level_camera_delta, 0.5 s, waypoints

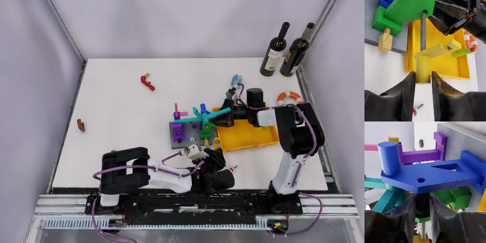R 96 867 488, -96 24 14, 25 97 3, 18. L 109 867 356, 16 26 95, 71 -70 8, 18. Camera 970, -2 87 49, 100 3 0

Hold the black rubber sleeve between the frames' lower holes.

R500500500500501500482 L502498501501500498482
